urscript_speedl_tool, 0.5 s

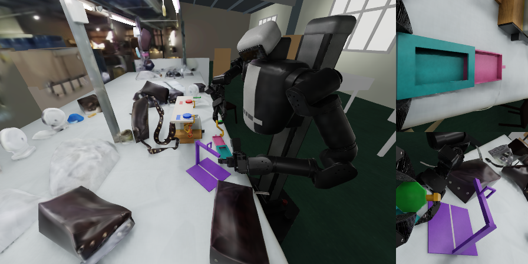R 137 436 850, -3 52 -85, -70 60 40, 42. L 182 653 740, -12 57 81, 99 0 15, 79. Camera 662, 0 52 86, 100 1 0

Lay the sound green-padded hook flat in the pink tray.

speedl(in_tool([-0.228, 0.183, -0.029, -0.39, -0.17, 1.16]), a=5) # right
rq_move(254) # right
speedl(in_tool([0.000, 0.000, 0.000, 0.00, 0.00, 0.00]), a=5) # left
rq_move(61) # left
